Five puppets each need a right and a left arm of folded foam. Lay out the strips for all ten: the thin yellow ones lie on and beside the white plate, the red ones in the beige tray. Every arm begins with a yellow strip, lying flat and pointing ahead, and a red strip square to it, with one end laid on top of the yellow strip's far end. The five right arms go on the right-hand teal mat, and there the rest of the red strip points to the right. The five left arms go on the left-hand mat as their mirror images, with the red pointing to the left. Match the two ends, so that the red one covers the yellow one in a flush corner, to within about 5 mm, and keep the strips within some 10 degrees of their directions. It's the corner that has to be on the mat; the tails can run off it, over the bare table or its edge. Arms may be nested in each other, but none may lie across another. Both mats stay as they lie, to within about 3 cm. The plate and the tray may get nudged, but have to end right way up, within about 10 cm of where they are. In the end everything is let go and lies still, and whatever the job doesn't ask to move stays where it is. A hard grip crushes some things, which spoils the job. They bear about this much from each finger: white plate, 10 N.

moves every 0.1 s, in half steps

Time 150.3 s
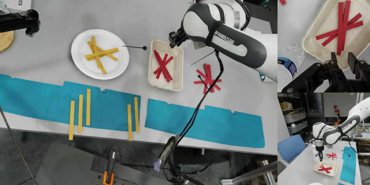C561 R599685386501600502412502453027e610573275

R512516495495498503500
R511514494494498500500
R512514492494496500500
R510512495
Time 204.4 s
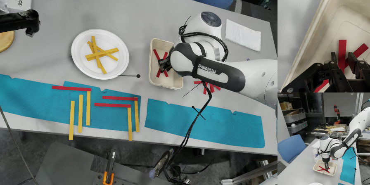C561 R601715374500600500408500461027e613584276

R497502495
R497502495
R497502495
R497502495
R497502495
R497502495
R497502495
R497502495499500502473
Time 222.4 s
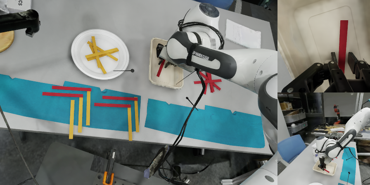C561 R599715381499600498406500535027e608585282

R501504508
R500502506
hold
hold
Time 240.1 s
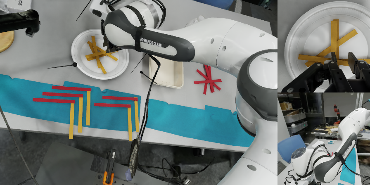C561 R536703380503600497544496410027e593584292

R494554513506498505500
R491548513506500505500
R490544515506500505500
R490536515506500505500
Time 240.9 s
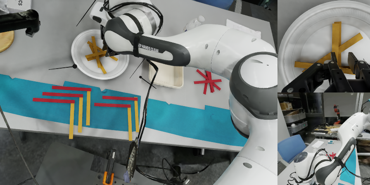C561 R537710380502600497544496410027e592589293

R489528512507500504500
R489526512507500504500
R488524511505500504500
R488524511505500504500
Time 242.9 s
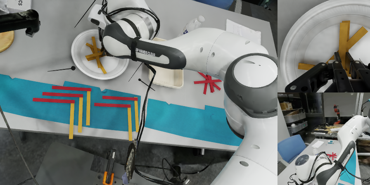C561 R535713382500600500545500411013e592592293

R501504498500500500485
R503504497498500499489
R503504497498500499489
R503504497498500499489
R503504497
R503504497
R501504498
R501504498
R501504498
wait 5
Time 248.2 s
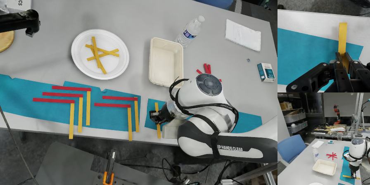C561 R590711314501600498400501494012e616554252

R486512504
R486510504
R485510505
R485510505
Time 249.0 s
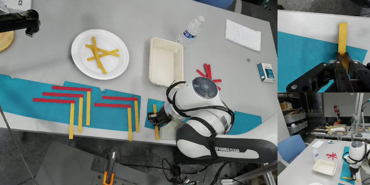C561 R590715314501600498400501494012e618558254

R486494504
R487494502
R492494501
R494494498
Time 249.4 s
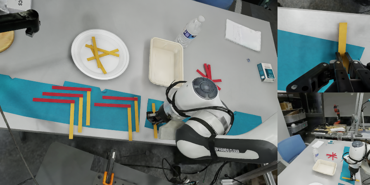C561 R588715315499600500400499494012e618559254

R495496496
R498496496
R498496496
R500496497
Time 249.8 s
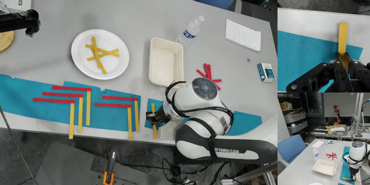C561 R588715315499600500400499494012e618559254

R501496498
R503496500
R503496500
R503496500
R503496500
R503496500
R503496500
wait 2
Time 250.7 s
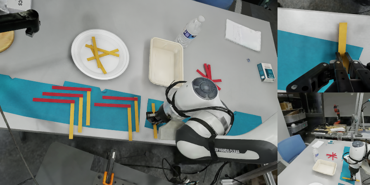C561 R588715315500600500400500494012e618558254

hold
hold
hold
R500500500500502500514
R500500500500502500510
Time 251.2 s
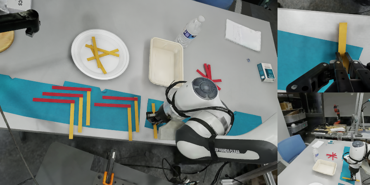C561 R588714315500600500400500494016e618558254

R500500500500500500510
hold
R500482500
R500464500
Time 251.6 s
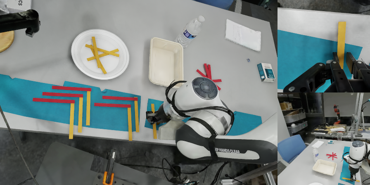C561 R588714315500600500400500494021e617557253

R495430506
R489400509
R479396521497498497506
R472402529497498495506
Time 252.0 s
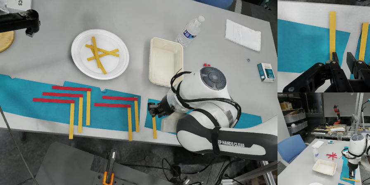C561 R584701320498600502400498496025e613550249

R473434524495496493500
R479462518495496496500
R487484512494496498500
R491496511494498500500
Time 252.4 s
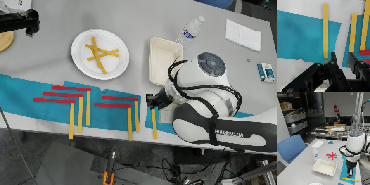C561 R581694323500600502400500495027e608544249

R491498511494498500500
R492500512
R491500516
R491500519
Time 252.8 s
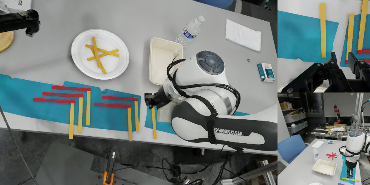C561 R579694323500600502400500495027e608544249

R492502522
R496502520
R497502519
R498504514
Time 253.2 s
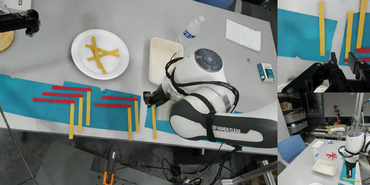C561 R578694324500600502400500495027e607544250

R499504513
R499504513
R499504513
R498504511
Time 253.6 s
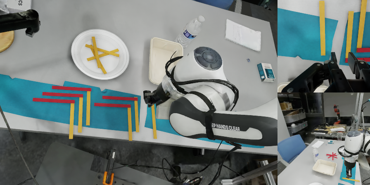C561 R579693325501600501400501495027e607544250

R498504509
R498504506
R499504502
hold
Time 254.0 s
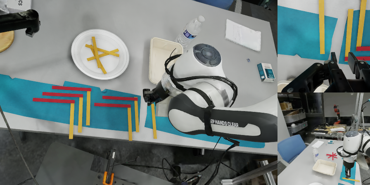C561 R578694326500600500400500494027e607545251

hold
hold
R504500498
R504500498
R504500498
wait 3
R502498504e497498503
R501500514e494502513
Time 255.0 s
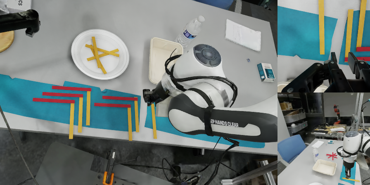C561 R578694326500600500400500494027e607545252

R501504533498498499500e485504529
R495508554496498499500e477510551
R487510579494496498500e462516573
R475512598493496496500e451520590
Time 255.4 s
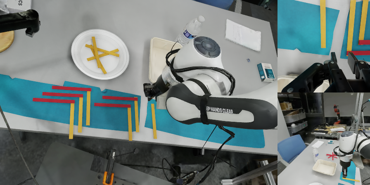C561 R578695333500600498400500494027e604546258

R466514611491494495500e439526601
R456514623491492495500e426530606
R444510631493492496500e415534606
R431506636495490496500e402536603
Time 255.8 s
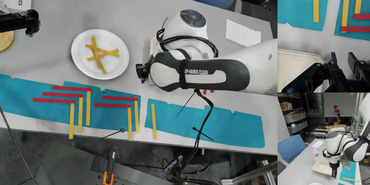C561 R571695350501600495400501491027e593549271

R416500639495488496500e392538597
R401494637497486497500e384538587
R387486632500486497500e380538576
R378480624503484500500e380536565
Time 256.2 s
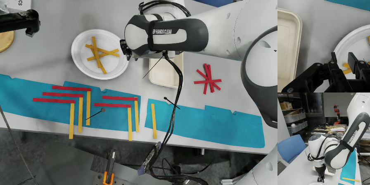C561 R555692370501600496401501484027e577552283

R374476611504484501500e386534552
R380476595504484501500e394532540
R393478577503486500500e410530530
R415484558503488500500e428526522
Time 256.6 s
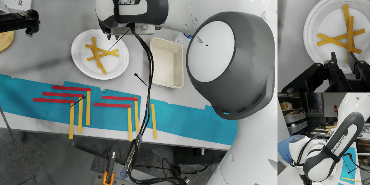C561 R536686384500600500403500476027e561555288

R445494539500492500500e451522516
R476504521e474518512
R499510510
R507514504
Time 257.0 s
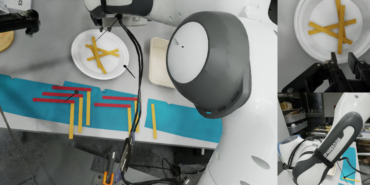C561 R530684388499600501404500473027e556557289

R507514501
R503512497
R500510497
R500508497
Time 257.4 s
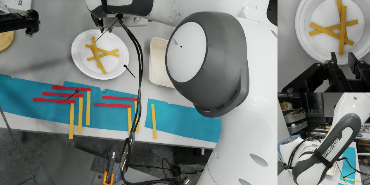C561 R531685388500600500404500473027e556557290

R500506500
hold
hold
hold
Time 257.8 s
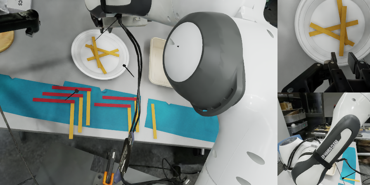C561 R531686388500600499404500473027e556558290

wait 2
R493516505
R485534511
R476560519
R469578526
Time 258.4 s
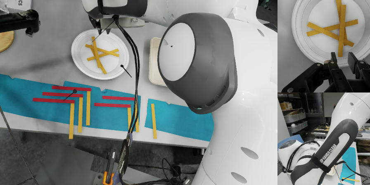C561 R529690389500600498404500473027e555561292

R469590529503504500500
R472588532
R479572530506506500500
R488560529506506500500
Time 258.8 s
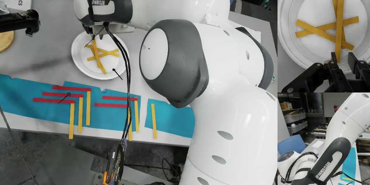C561 R525702390500600497404499473027e552571296

R493548526507504501500
R497540524507504501500
R497536521508504499500
R497530519507504498500
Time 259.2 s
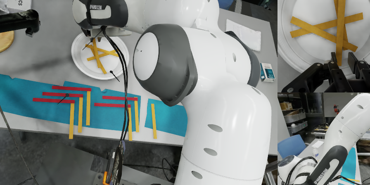C561 R524708391500600497404499473027e551576298

R497524516507504498500
R497522516507504498500
R500520516508504499500
R501518514508504499500
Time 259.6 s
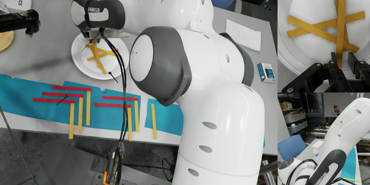C561 R524711392500600497404499473027e551578299

R501516514507504501500
R499512513506504500500
R499510513506502500500
R499508513506502500500
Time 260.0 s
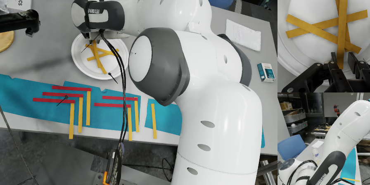C561 R524712392500600497404499473027e551580299

R499508510506502500500
R499508510506502500500
R499506510506502500500
R499506510507502498500
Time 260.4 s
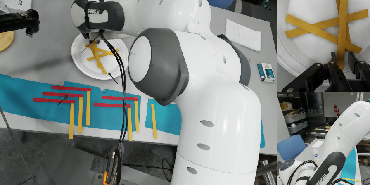C561 R524713392500600497404499474027e551580299

R499504510507502498500
R499504510507502498500
R502504507506502500500
R502504504
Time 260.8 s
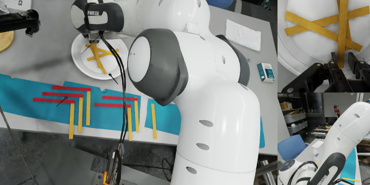C561 R524713393500600499404500474027e551581299

hold
hold
hold
R503498497
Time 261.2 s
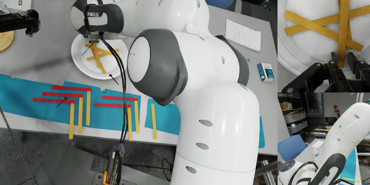C561 R524714394500600500403500474027e551581299

R501498496
R501498496
R501498496
R500498497
R500496497
R497496497
R497496497
R497496497
R500496497
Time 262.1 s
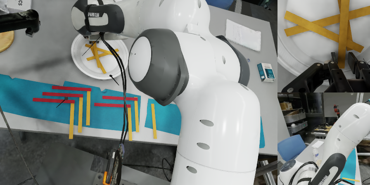C561 R524714393500600500403500474027e551581299

R501496498
R501496498
hold
hold
hold
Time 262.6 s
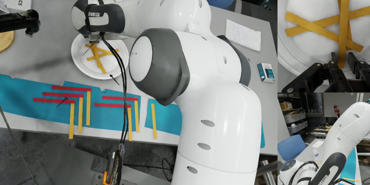C561 R524713393500600500403500474027e551580299

hold
hold
hold
R500502500500500500473
R499500502500500500473
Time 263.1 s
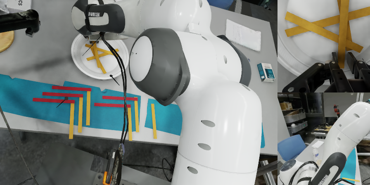C561 R524713393500600500403500474020e551580299

R499500502500500500476
R499500502500500500485
R499500502500500500489
R499500502500500500489
R499500502500500500489
hold
R500478503
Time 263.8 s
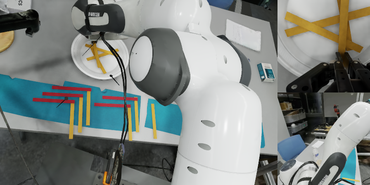C561 R524713393500600500403500474011e551580299

R500456503
R509416492
R520384477498502499490
R542394452496504499490
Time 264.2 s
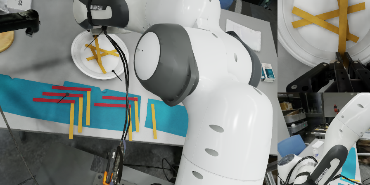C561 R525703395499600503403500474011e552574297

R561414431493506499490
R552448431493506499490
R556476424492506501490
R556492424496506502490
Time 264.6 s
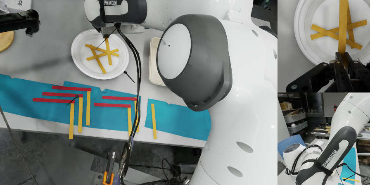C561 R533695388501600500403501477011e557562292

R560498425497506503490
R567498423500506503490
R571494424
R573490426500504503490
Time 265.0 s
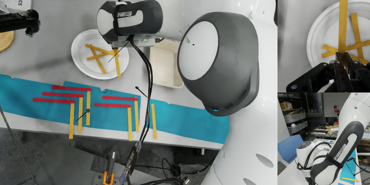C561 R543696378501600499402500479011e561556288

R574488427
R573488428502504501490
R572488430502506501490
R572490430502506501490
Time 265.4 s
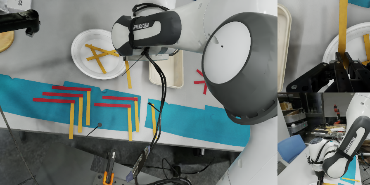C561 R554695368500600499402500482011e566550284

R572490433
R574490434502506501490
R574490434502506501490
R574488434502506501490
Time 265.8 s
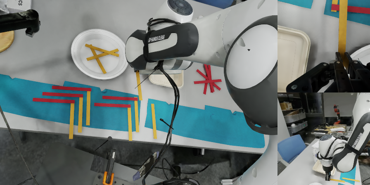C561 R564696359500600499401500484011e570546280

R574488437503506500490
R572488438503506500490
R572488438503506500490
R572488438503506500490
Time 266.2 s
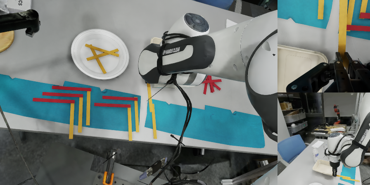C561 R576695347501600498401500487011e574542274

R574490440503506503490
R575490441503506503490
R577490442504506501490
R576490444503506500490
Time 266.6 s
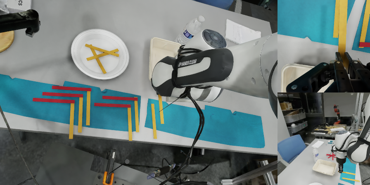C561 R587695337500600498401500489011e578539270

R574492443503506500490
R573494444
R570508447504506501490
R570522450504506501490
